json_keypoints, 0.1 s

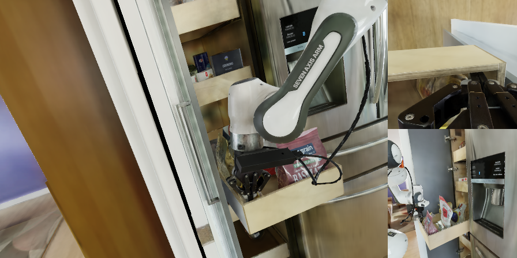R 453 266 18, 9 15 -98, 54 82 18, 0. Camera 87 691 447, 74 -61 -29, -68 -68 -28
{"arm": {"points": [442.3, 247.4, 135.9, 447.4, 257.5, 16.0, 458.4, 274.0, 19.5]}}

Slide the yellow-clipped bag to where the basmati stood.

{"arm": {"points": [449.0, 246.6, 130.8, 447.4, 246.2, 9.5, 468.9, 273.6, 14.2]}}
